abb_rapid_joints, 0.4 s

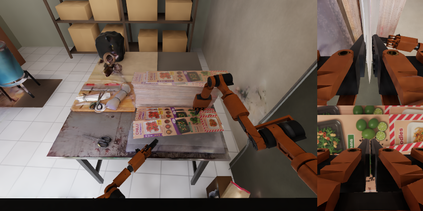R joints 158 -89 -115 -28 20 80 12, 684 -244 119, 25 -1 -97, -3 -100 1, 1. L joints -84 -89 142 -63 -21 -34 -67, 491 19 80, 77 -64 -1, 0 -2 100, 7. Torso joints 123. Base. Camera 57 2 867, 68 0 -74, 0 -100 0
T_ROB_R: MoveAbsJ [158.3,-88.6,-114.8,-27.8,20.2,79.6,11.9], vmax, fine, tool0;
T_ROB_R: g_MoveTo 1.1;
T_ROB_L: MoveAbsJ [-84.2,-88.8,141.7,-62.7,-21.3,-33.9,-67.5], vmax, fine, tool0;
T_ROB_L: g_MoveTo 7.2;
Set_torso [123.0];
Set_base [0.0,0.0,0.0];

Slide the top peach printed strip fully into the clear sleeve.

T_ROB_R: MoveAbsJ [160.0,-88.2,-114.5,-23.8,20.9,78.7,9.7], vmax, fine, tool0;
T_ROB_R: g_MoveTo 1.7;
T_ROB_L: MoveAbsJ [-83.8,-88.5,141.5,-63.8,-21.4,-33.1,-67.2], vmax, fine, tool0;
T_ROB_L: g_MoveTo 0.0;
